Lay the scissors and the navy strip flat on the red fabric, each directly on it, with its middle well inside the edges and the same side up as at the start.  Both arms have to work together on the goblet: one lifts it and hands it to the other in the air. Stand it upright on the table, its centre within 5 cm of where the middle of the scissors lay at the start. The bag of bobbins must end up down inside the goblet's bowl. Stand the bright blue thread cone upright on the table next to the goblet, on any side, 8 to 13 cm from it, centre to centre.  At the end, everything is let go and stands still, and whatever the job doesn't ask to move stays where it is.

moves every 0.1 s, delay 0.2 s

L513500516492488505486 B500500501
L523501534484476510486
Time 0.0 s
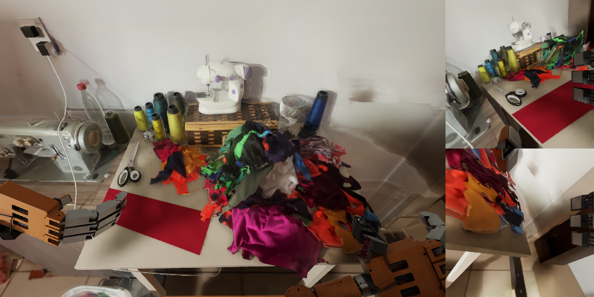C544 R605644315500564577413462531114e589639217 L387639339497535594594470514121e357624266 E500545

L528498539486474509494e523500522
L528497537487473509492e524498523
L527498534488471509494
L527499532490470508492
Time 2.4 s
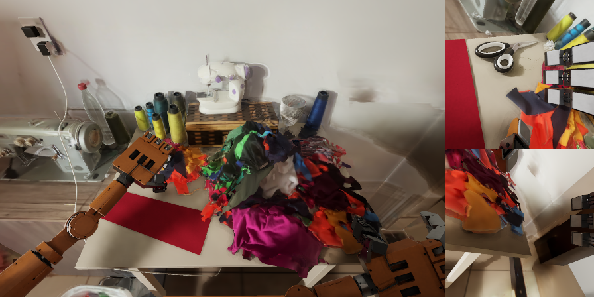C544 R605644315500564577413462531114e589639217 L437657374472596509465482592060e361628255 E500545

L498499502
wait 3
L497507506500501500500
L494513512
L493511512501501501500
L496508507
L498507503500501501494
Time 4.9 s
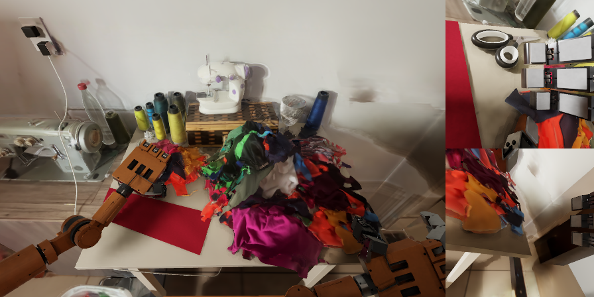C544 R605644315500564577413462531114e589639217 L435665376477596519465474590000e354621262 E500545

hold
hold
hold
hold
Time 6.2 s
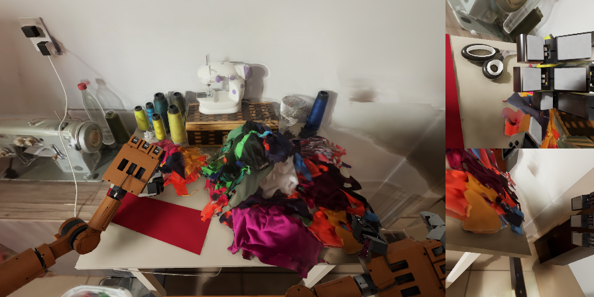C544 R605644315500564577413462531114e589639217 L435651375485590541463457582000e353621260 E500545

L501497480502500499500
L500499478
L500499478501500500500
L500500487
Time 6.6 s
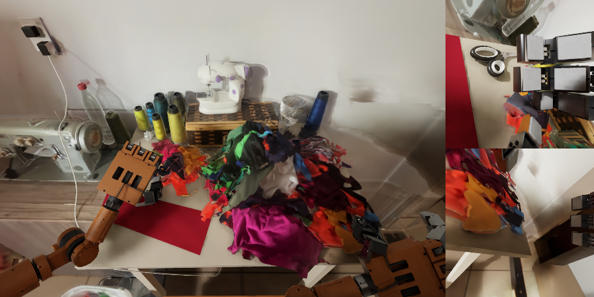C544 R605644315500564577413462531114e589639217 L436649367486588545462454580000e352622256 E500545

L500501496
hold
hold
hold
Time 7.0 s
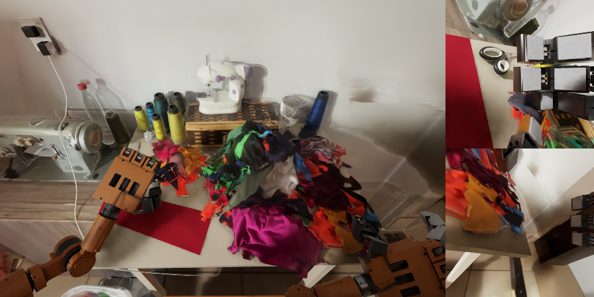C544 R605644315500564577413462531114e589639217 L436649364486588545462453580000e351622253 E500545

hold
hold
hold
hold
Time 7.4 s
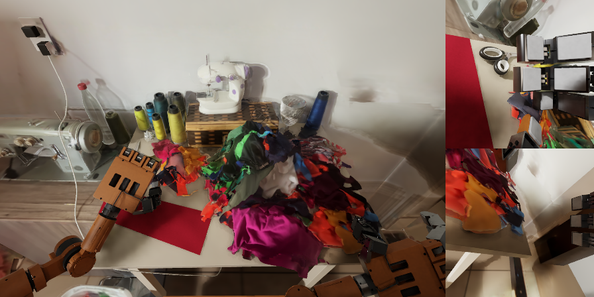C544 R605644315500564577413462531114e589639217 L436649364486588545462453580000e351622253 E500545

hold
hold
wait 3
L504500490500501500500
L507500480500502500500
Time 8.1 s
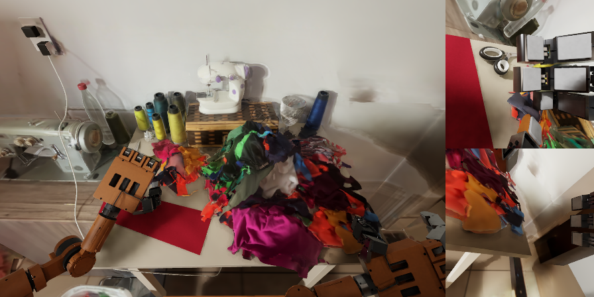C544 R605644315500564577413462531114e589639217 L436649363486588545462453580000e350622252 E500545

L508501476500503500500
L508501476500503500500
L509503476499503500500
L509504476498504500500
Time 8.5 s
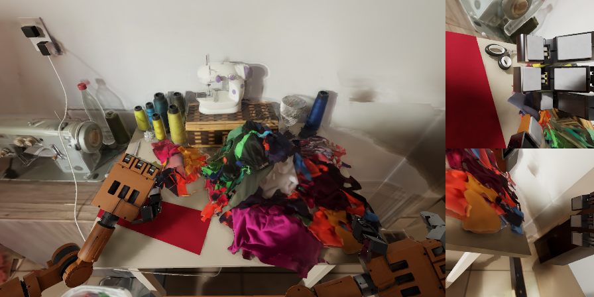C544 R605644315500564577413462531114e589639217 L439650355488588546465453581000e349621249 E500545

L509506477497504501500
L509508478497504502500
L510508477497505502500
L510507477497505501500
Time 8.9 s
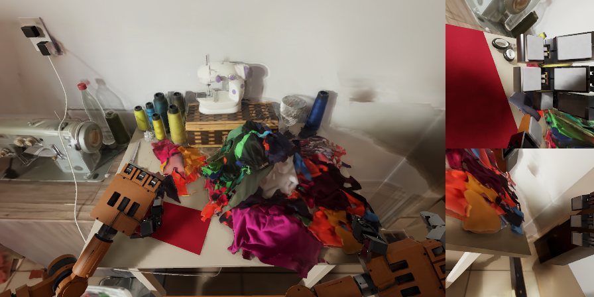C544 R605644315500564577413462531114e589639217 L443652345490590543470456585000e346620246 E500545

L505504487498503501500
L501502497
hold
hold
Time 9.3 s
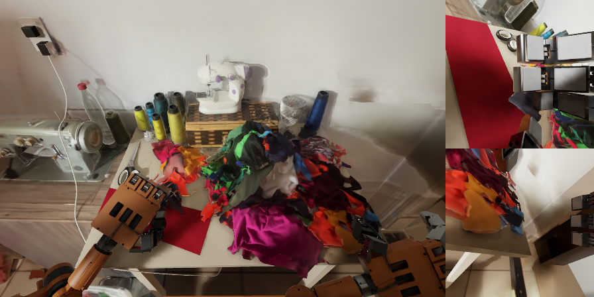C544 R605644315500564577413462531114e589639217 L445654338490591541475458587000e345619244 E500545

hold
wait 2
L506504491498502501500
L512508481495504502500
L514510479494504503500
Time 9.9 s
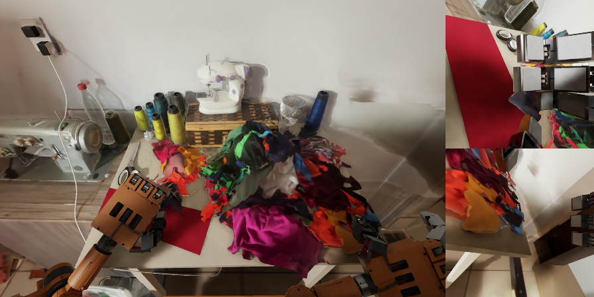C544 R605644315500564577413462531114e589639217 L446654338490591540476458588000e345619244 E500545

L514511479494505504500
L513510480494505504500
L511509482495504503500
L510508483495504503500
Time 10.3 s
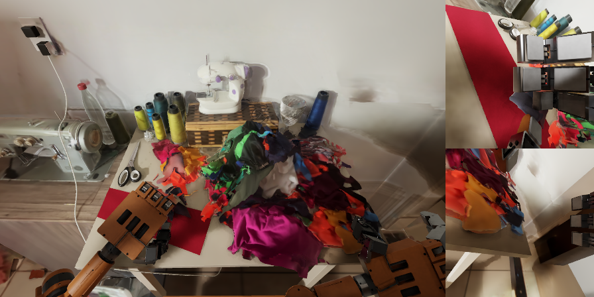C544 R605644315500564577413462531114e589639217 L452658329487593533485465592000e344618243 E500545

L510508484495503503500
L508507487495503503500
L507507488496503503500
L506504491497502502514
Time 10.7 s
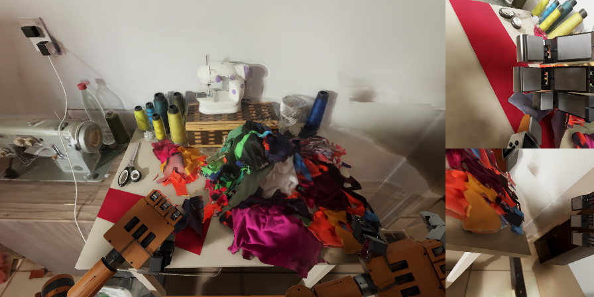C544 R605644315500564577413462531114e589639217 L456662322484595527491472596000e344618242 E500545

L504503493498501501507
L502501496499500500506
L501499498500500500511
L501497498500500500512e498497505
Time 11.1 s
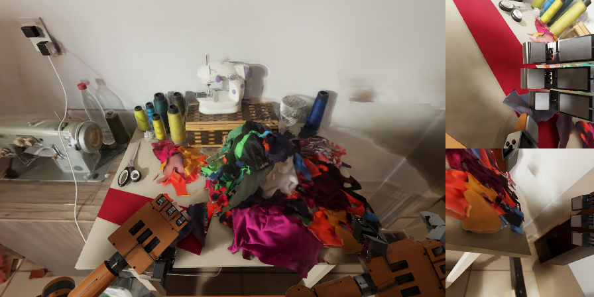C544 R605644315500564577413462531114e589639217 L458664319483595524494474596014e344618241 E500545

L500497497500500500511e497497505
L500495497500500500512
L500493497500500500511
L500487497500500500509
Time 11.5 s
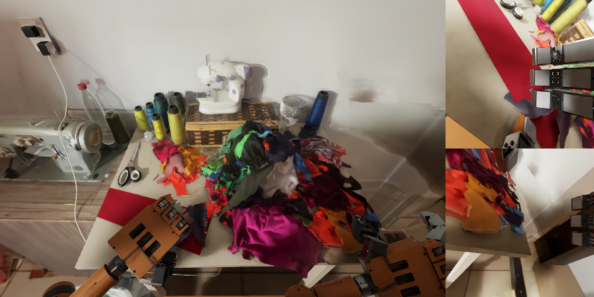C544 R605644315500564577413462531114e589639217 L458662317483596524494475597036e343618241 E500545

L500482498500500500509
L501476498499500500507
L500472499499500500508
L500484498e496496503
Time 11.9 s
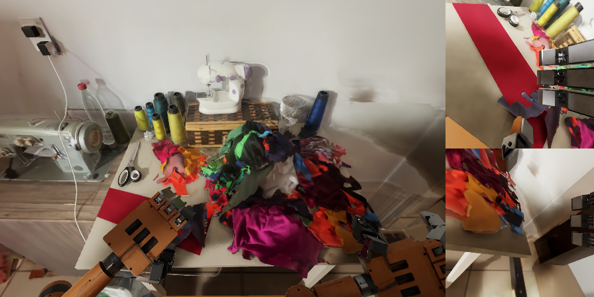C544 R605644315500564577413462531114e589639217 L458654316482595524494474596051e342617240 E500545

L500497499e497497505
hold
hold
hold
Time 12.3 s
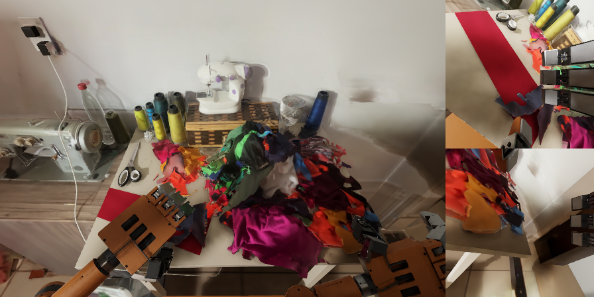C544 R605644315500564577413462531114e589639217 L458650315483596523494476597052e342617240 E500545

L492498518501491491507
L484496538501482482507
L479496543501478481508
L476497542500477482509
L472500540497477483511
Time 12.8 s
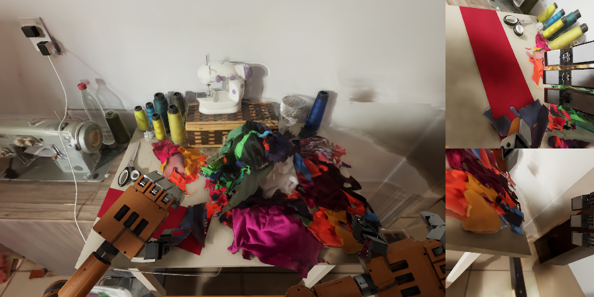C544 R605644315500564577413462531114e589639217 L452649329497597523468478592066e347621238 E500545

L468501539495476484510
L467502537494475486511
L467504535493474488511
L467505532492473490512
